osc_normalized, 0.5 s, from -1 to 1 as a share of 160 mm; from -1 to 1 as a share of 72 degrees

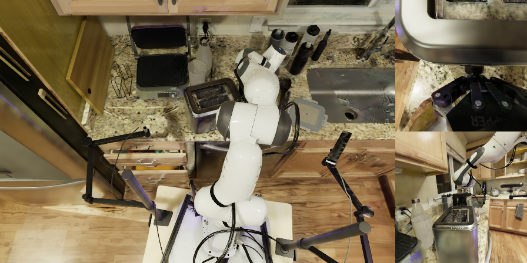R 579 -20 875, -16 34 -93, 90 43 -1, 0. Camera -185 91 1970, 45 6 -89, 14 -99 0

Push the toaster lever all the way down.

[0.004, -0.010, 0.069, 0.000, 0.000, 0.000, 1.00]
